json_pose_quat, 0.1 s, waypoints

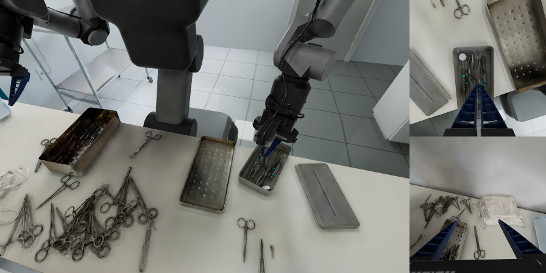R 338 -313 231, 78 21 -59, 28 -96 3, 101. L 182 403 62, 25 -9 -97, -32 -95 0, 5. Camera 620 328 536, -69 -18 -71, -25 97 0
{"right": {"position": [0.338, -0.313, 0.231], "rotation": [0.051, -0.882, -0.133, -0.449], "gripper": 0.101}, "left": {"position": [0.182, 0.403, 0.062], "rotation": [0.022, 0.978, -0.163, 0.130], "gripper": 0.005}}

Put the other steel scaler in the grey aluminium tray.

{"left": {"position": [0.178, 0.405, 0.062], "rotation": [0.020, 0.979, -0.161, 0.127], "gripper": 0.000}}
